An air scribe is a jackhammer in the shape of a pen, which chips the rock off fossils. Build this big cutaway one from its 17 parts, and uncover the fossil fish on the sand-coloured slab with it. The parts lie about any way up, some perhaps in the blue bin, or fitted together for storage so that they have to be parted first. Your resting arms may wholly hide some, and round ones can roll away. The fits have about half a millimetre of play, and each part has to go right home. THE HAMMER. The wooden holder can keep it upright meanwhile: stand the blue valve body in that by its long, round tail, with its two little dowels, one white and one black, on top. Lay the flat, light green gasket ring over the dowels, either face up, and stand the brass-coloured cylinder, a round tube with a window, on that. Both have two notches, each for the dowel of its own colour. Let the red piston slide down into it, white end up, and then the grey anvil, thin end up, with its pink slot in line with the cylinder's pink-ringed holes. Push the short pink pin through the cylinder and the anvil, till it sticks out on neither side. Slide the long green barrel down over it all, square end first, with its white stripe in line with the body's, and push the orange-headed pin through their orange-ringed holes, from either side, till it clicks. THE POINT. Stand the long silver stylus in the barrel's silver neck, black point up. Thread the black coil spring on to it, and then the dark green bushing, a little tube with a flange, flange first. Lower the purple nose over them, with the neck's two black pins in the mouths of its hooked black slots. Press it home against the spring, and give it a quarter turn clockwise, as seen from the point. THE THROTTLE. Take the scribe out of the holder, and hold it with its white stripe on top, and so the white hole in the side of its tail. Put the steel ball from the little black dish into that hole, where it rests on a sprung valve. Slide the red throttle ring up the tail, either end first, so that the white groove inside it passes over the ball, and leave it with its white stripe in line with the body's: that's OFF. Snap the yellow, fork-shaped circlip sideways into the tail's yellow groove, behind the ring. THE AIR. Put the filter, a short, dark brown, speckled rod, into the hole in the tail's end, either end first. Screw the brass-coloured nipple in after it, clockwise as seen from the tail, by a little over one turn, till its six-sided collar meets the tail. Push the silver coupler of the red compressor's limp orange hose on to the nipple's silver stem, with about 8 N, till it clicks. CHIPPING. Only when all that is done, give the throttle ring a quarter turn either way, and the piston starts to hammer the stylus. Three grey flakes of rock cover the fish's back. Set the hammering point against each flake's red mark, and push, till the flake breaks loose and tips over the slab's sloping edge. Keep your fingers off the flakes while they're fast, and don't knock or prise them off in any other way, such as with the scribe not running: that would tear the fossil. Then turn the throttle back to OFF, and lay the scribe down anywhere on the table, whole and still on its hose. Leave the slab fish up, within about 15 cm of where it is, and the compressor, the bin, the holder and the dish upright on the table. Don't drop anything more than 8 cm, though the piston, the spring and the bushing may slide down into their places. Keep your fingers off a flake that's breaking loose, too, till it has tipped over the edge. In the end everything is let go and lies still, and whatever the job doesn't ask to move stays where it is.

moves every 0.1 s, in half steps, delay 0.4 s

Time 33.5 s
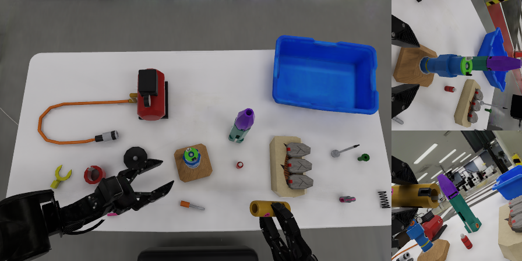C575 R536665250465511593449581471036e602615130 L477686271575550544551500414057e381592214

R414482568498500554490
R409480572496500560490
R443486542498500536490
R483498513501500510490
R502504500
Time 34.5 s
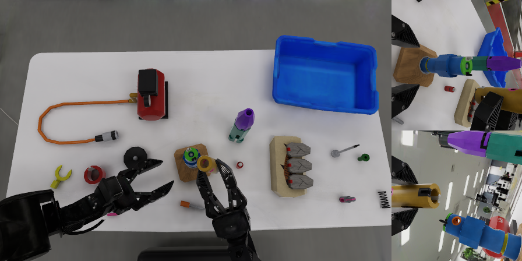C575 R504658273464479591409530470036e574647150 L477686271575550544551500414057e381592214

R454492539496502530490
R477500520497502516490
R492500507e499502514
Re511500507
hold
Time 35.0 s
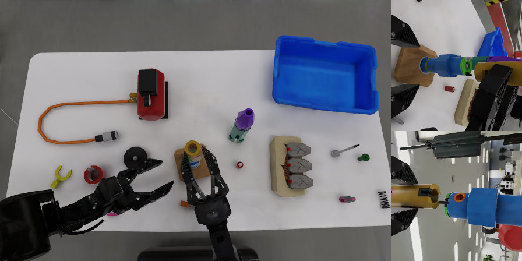C575 R494655281471474592404505471036e563652157 L477686271575550544551500414057e381592214

hold
hold
hold
R500502498
R500504496
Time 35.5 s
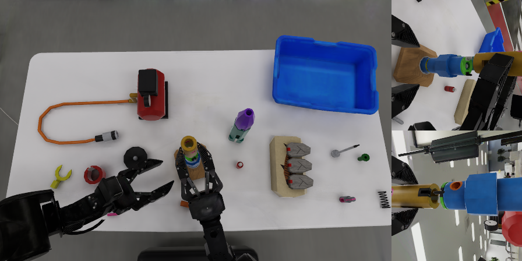C575 R492655283473473592404501472036e561653161 L477686271575550544551500414057e381592214

R501508492502502500490
R501512490502504498490
R497512492e511500513
R498508494e515500517
R498508500
R498508500
R500510500
R500510500
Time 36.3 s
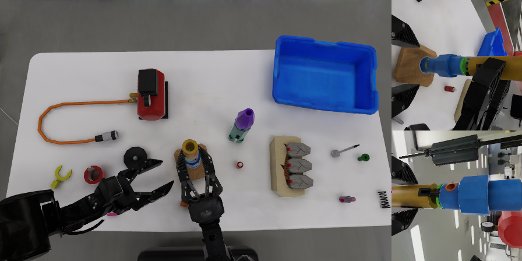C575 R493657281475473593403502474036e561653161 L477686271575550544551500414057e381592214

R498508500
R498504502e507500514
Re509500513
hold
hold
